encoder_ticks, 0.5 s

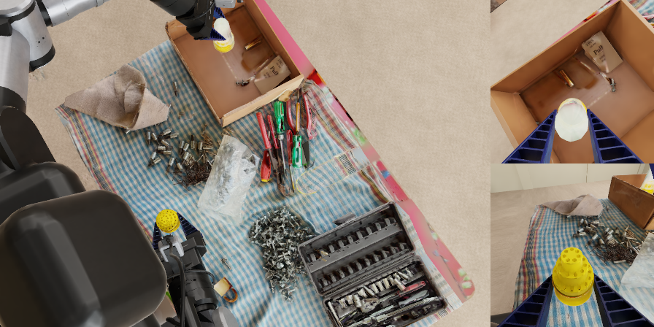R joints -21 -44 81 -105 2 -3 -71, 134 77 53, 12 92 -37, 99 -13 -1, 52. L joints -29 63 -22 -66 93 53 140, 474 390 103, 45 -35 -82, -60 -80 1, 42. Camera 221 -117 1274, 11 17 -98, 85 -53 0
1810,1542,2970,858,2066,2019,1241,52,1720,2760,1793,1300,3102,2652,3638,42

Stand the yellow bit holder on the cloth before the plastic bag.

1818,1569,2968,921,2072,1983,1235,12,1711,2728,1786,1346,3099,2640,3672,0
